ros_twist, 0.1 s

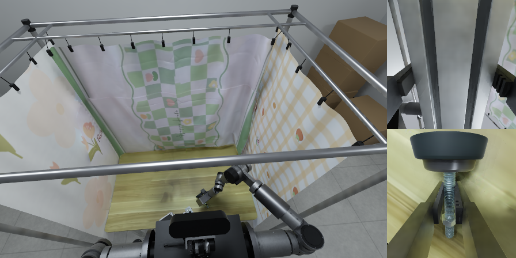R 323 -54 21, 10 26 -96, 56 -81 -16, 11. L 186 19 211, 49 -87 -1, 87 49 0, 61. Camera -45 10 1294, 62 -3 -79, -8 -100 -2

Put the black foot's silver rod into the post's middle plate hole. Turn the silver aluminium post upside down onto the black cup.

right_twist: {linear: {x: -0.020, y: 0.008, z: 0.147}, angular: {x: 0.42, y: -0.08, z: 0.04}}
right_gripper: {position: 0.000}
left_twist: {linear: {x: 0.042, y: 0.005, z: 0.014}, angular: {x: 0.07, y: -0.04, z: -0.21}}
left_gripper: {position: 0.020}
